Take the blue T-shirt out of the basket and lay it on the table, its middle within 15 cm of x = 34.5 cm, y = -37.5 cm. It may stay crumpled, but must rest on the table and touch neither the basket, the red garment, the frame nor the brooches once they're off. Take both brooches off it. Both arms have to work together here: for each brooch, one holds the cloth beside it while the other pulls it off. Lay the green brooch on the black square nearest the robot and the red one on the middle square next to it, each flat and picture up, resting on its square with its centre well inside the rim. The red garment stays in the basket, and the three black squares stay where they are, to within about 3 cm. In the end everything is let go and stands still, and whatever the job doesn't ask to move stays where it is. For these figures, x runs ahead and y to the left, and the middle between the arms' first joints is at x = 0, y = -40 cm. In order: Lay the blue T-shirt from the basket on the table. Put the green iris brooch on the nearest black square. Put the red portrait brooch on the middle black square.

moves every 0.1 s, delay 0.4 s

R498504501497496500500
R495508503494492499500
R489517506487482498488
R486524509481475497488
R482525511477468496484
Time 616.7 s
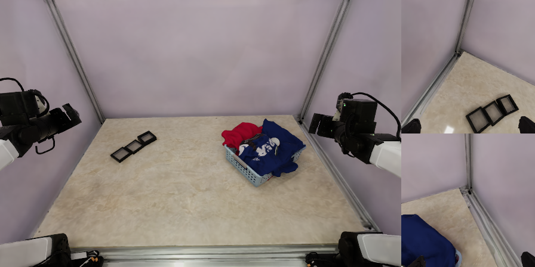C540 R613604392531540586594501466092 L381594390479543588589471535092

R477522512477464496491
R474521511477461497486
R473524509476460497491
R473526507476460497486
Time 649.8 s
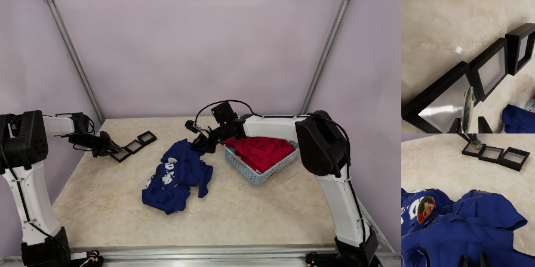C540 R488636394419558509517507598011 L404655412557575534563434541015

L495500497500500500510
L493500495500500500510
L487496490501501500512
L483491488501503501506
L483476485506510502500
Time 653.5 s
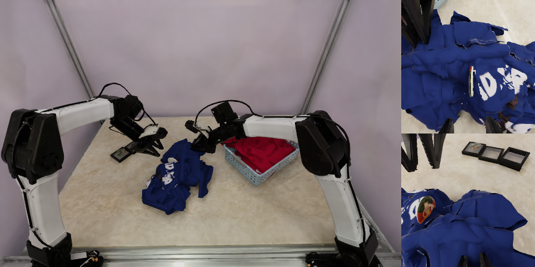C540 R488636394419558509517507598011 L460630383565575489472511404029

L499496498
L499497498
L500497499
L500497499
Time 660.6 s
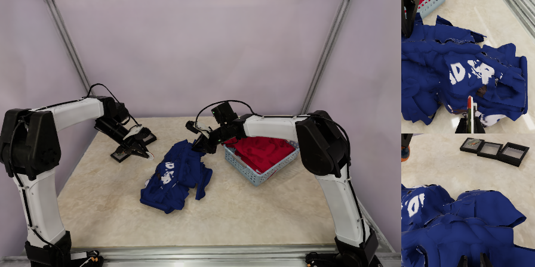C540 R489637394421560510518508598011 L449628377572566476469500405005

R497496500 L492500500
R498497499 L494501500
R498498499 L494501501
R499498499 L494501501
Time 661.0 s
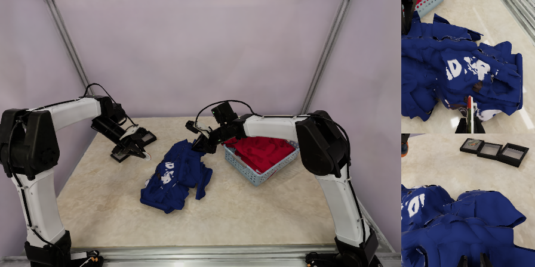C540 R489637394421560510518508598011 L447627376572565476468500405005

R499498499 L495501502
L496501502
L498501502
L500502501
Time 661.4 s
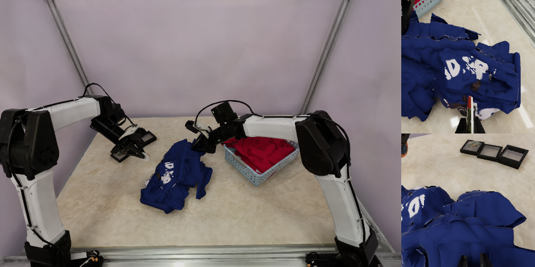C540 R489636394420559510518507598011 L446627376571566475468499405005

L500502501
L501503501
L501503500
L501503500
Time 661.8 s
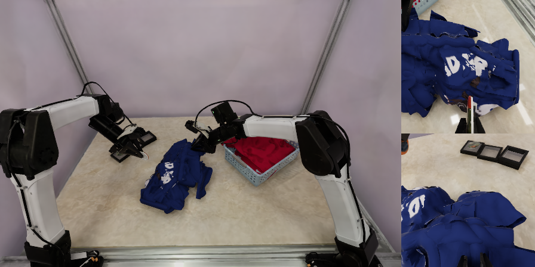C540 R489636394420559510518507598011 L445626376570567476468499405005

L501503500
L501503500
L501503500
R501503501500500498490 L499503504501499501497
R501508501499501495490 L496503507503498503497
R503518503499502490490 L492501516508496506497
R506531504499504484490 L488500523513494508497
R510548505498506478490 L482497533519492511497
R515561506497508473490 L478493540523491513497
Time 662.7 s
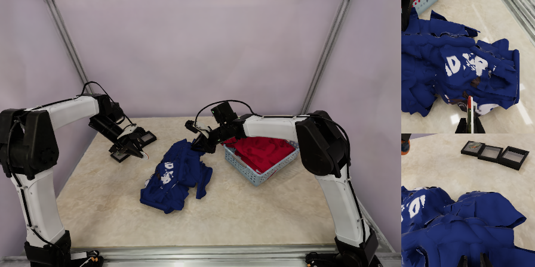C540 R488636394420559510517507598011 L445626376570567476468499405005

R517561505496508473535 L476488544527490514497
R518555503496507476535 L475485547529489515497
R518539502497506481529 L475485550531489516497
R519529501498505485500 L474488551531489516497
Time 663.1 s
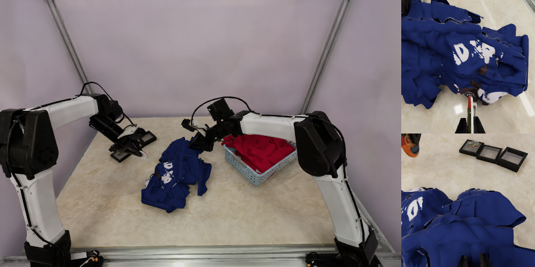C540 R487636395424564512518504598011 L442629381565574483471504404005

R521515500498504488500 L473497550530489516497
R523505499498503490500 L471505550529488515497
R522502499498503491500 L477503541523490512497
R525487499499503493500 L477504542523491511497
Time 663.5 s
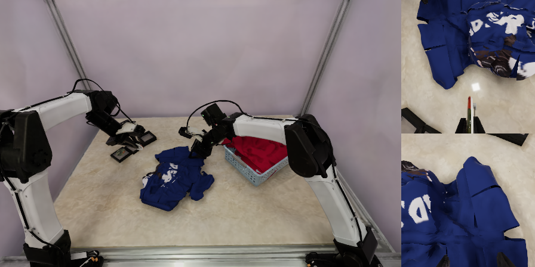C540 R488644396434574513522502597045 L435628392555584505476521405005

R528471499501503494500 L478503545525491510497
R529464499502503495500 L479507542523492510497
R534457500502503496500 L478507542523491510497
R536459499501503495500 L479505545524492510497
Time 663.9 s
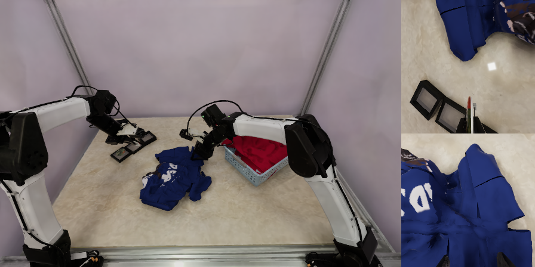C540 R490646394438578511522504597045 L429633402542588524479535409005

R538464497500503494500 L479509544523492509497
R532479496498503494500 L483507535518493507497
R531483494498502494500 L485506531516494506497
R529487493497502494500 L488503527515495506497
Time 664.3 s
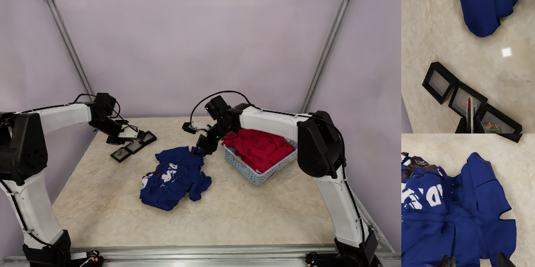C540 R494634393438577513522502597045 L424638410532586539480546414005

R529487494497502495500 L489501525514496505497
R527485495498502496500 L489502523513496505497
R524485495499501496500 L490502520511497504497
R520490496499501496500 L492500516510497503497
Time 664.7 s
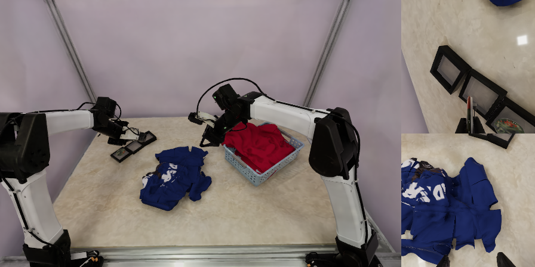C540 R500625392438577514523501597045 L420642417525583550481555419005

R518493496498501496500 L493498514508498503497
R518496497498501496500 L494497512508498502497
R518496497498502496500 L494498512507498502497
R519494498498502497500 L494498512507498502497
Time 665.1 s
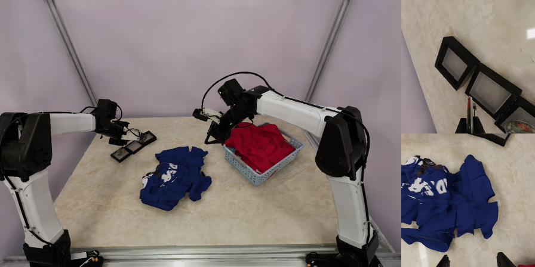C540 R504620391439578514524501597045 L418644421521580556481560422005

R519492497498502497500 L494499511507498502497
R517493498499502497500 L495499510507498502497
R515495498499502497500 L495497510507498502497
R514498498499501497500 L496497509506498502497
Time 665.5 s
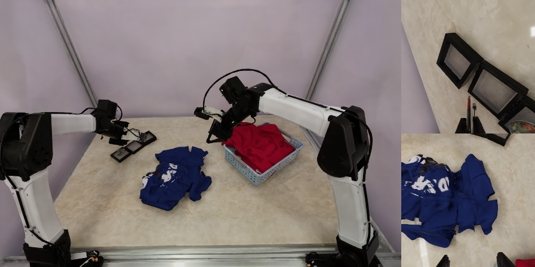C540 R506618391440579514523501597045 L418645423520579558481561423005

R513500499498501497500 L496497508506499502497
R513501499498501497500 L496497508505499501497
R513501499498502497500 L497498507505499501497
R512502500498502497500 L498497506504499501497
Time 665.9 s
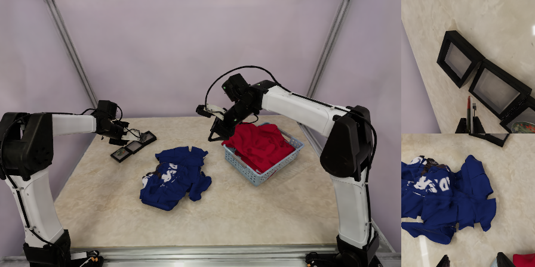C540 R507616390439578514524501597045 L417645423519579559481562424005

R511502499499502497500 L499497504503499500497
R508502499499501497500 L500498502
R505502499
R503504500
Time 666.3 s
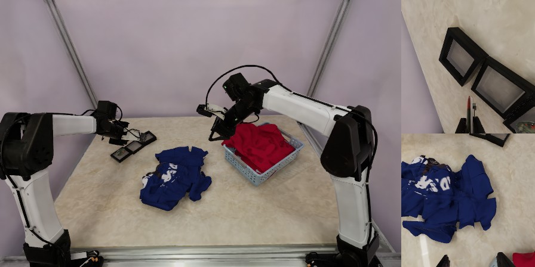C540 R508616390440579514524501597045 L416645424518577561480564425005

R502504501
R501503502
R500503503
R500502502
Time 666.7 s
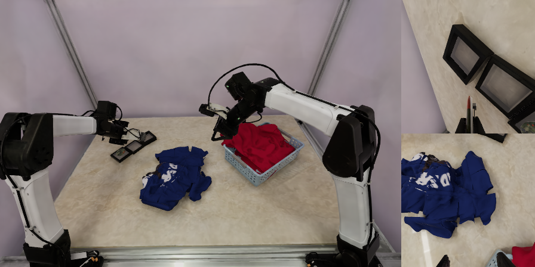C540 R510615389441580513524502597045 L416644426517576563481566427005

R500502502
R499502501
R499502501
R499502501
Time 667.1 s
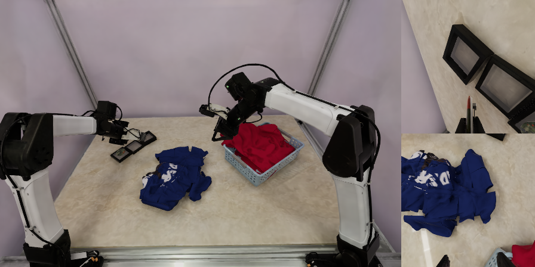C540 R511615390442580513524502597045 L416644426517576563481566427005

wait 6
L499508500
L499515500
L499515500
L499516503
L499514506
L500513507
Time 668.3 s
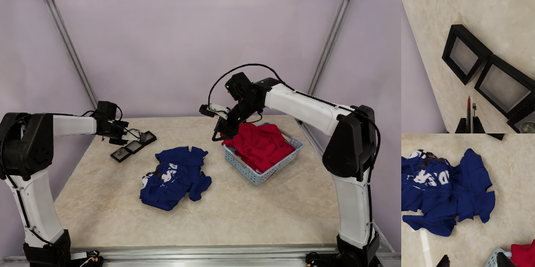C540 R511615390442580514525501597045 L416645425517576563480565427005

L500512506
L500511506
L500510506
L500507506
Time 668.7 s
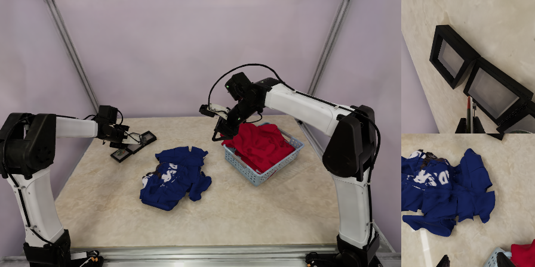C540 R511615390442580514525501597045 L416650424517577561481564425005

L500507506502501500508
L500507505
L500506505502501500514
L500505505502501500510
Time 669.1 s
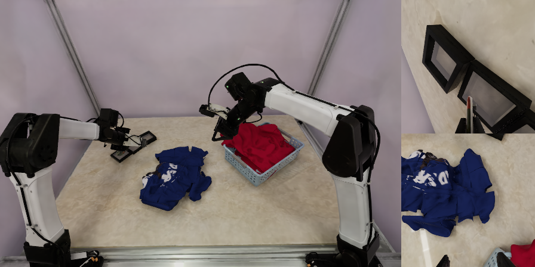C540 R511616390442580514525501597045 L416653424517577562481564425005

L500503504502501500507
L501502505
L501502504
L501502504
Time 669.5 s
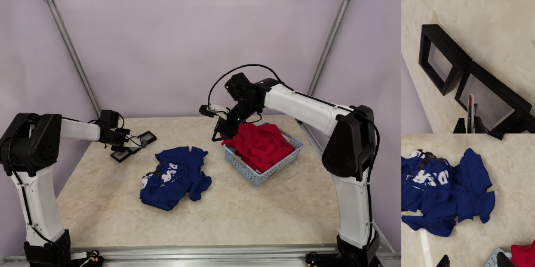C540 R511616390442580514525501597045 L415655424517577562481564425012

L501502503
L500501502
hold
hold
